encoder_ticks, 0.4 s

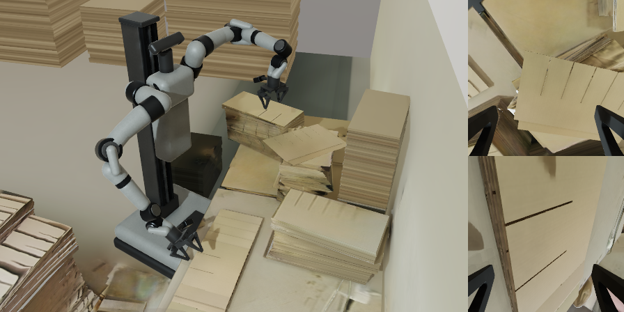R joints -3 74 -47 -96 -34 3 12, 361 -352 59, 72 17 -67, 65 16 74, 89. L joints -63 85 -46 -111 -46 -87 -43, 321 309 416, 0 0 -100, 25 97 0, 89. Camera 1167 -1290 1361, -45 69 -56, 84 55 0
2012,2890,1511,955,1663,2086,2185,89,1330,3014,1522,785,1530,1054,1557,89

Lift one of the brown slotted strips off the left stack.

1901,3057,1410,690,1752,2200,2057,90,1330,3014,1522,785,1530,1054,1557,90
